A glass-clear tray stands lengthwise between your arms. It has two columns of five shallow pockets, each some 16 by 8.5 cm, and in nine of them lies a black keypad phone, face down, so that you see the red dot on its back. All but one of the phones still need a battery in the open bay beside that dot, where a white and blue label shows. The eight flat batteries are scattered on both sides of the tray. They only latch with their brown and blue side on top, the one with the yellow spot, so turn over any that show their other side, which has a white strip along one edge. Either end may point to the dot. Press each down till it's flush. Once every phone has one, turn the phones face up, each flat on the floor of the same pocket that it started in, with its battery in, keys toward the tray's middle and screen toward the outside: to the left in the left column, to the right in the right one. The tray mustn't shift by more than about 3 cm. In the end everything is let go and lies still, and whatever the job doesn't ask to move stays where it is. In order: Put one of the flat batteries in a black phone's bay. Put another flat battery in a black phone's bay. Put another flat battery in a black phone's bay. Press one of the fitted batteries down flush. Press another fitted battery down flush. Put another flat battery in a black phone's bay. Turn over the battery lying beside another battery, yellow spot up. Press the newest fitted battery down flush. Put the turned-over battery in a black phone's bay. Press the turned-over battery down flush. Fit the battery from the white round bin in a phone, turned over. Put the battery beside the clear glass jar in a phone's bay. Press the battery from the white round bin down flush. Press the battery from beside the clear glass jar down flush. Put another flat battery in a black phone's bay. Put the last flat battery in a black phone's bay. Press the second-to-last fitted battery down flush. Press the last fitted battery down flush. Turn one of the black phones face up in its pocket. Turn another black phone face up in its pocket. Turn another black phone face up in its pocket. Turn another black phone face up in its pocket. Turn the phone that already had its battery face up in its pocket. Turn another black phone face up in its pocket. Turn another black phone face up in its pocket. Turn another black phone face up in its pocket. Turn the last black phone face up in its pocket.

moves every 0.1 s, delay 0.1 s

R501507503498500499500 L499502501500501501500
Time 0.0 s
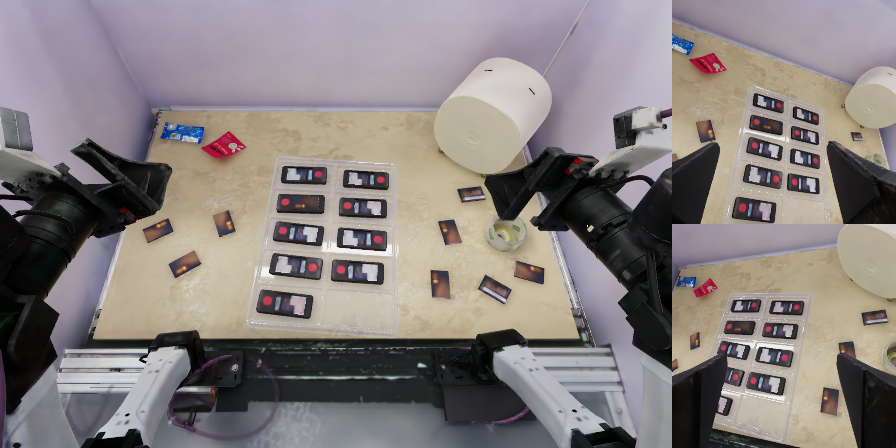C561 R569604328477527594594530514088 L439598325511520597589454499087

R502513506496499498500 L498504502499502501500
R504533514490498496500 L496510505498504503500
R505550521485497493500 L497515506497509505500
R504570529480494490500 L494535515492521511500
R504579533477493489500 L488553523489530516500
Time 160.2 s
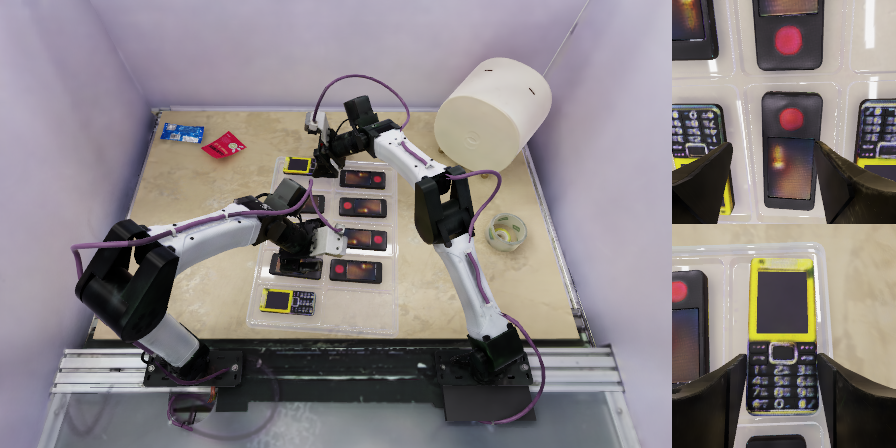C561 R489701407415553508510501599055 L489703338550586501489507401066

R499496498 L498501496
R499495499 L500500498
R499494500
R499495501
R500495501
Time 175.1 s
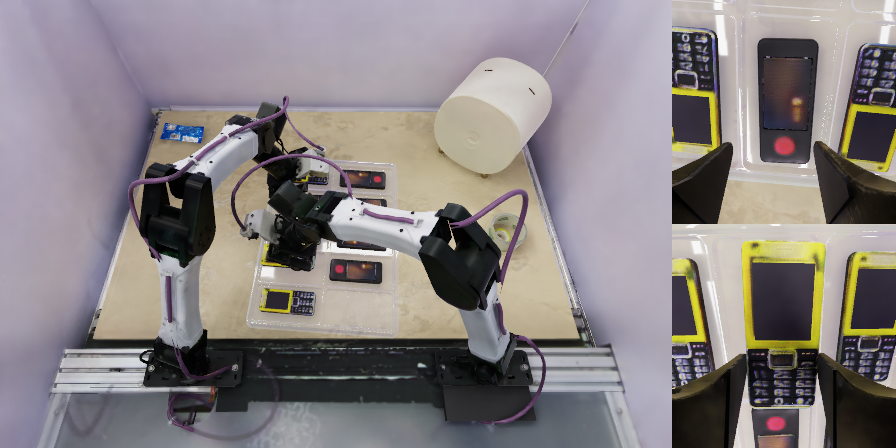C561 R479701340453588506510499600055 L479699384549587506499507400065

R509506494497500497490 L498519494496502502500
R507504495497500498490 L498519493495502502500
R505501497 L498518493495502501500
R504501497 L499517493495502501500
R503500497 L499517493495502501500
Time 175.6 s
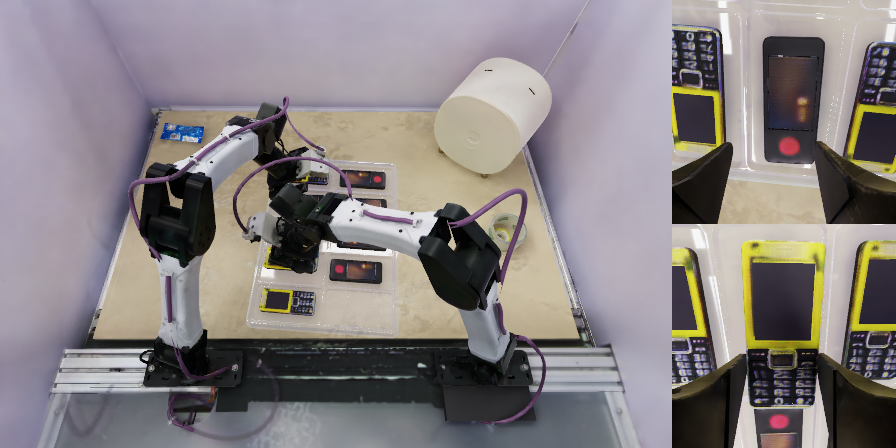C561 R481703338455589504510500600055 L479700385548587506499508400065

R501499498 L499515493495502501500
R499497499 L499510494496501501500
R498497500 L500503495
R498497500 L500499496
R498497500 L500498497
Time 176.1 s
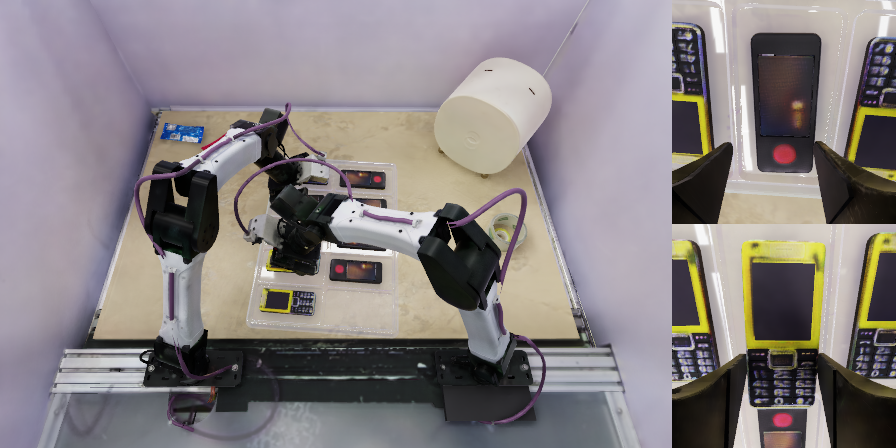C561 R482703338456590503509502600055 L478704384547588502497504400065

R499497501 L500498497
R499497501 L500497498
R499497501 L501497499
R499497501 L501497500
R499497501 L501497501
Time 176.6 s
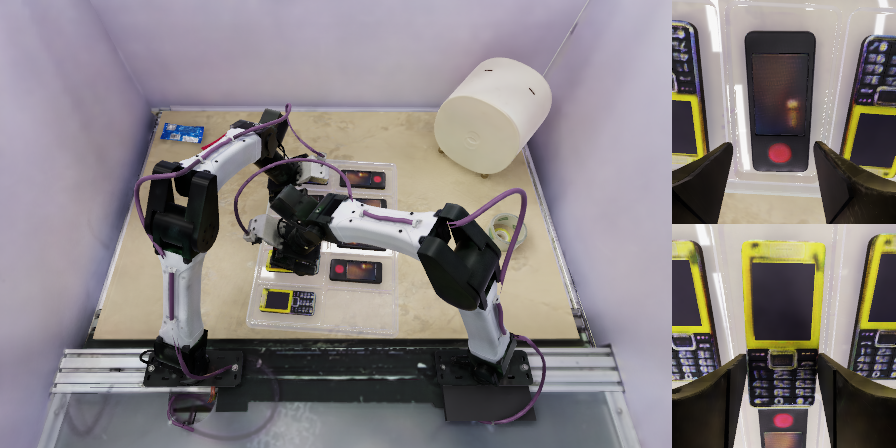C561 R482703337456590502509502600055 L478704383547588501497503400065

R499497501 L501497501
R499497501 L501497501
R499497500 L501497501
R499497501 L501497501
R499498501 L501497501
R499498501 L501497501
R499498500 L501497501
R499498500 L501498501
R499498501 L501498501
R498501501 L503498502
R497505501 L506498502500501499500
R496509501 L505503502499501499500
R496513501 L503508501498501500500
R497517502 L502508502
R498522501 L502507503
R500525500 L502507503
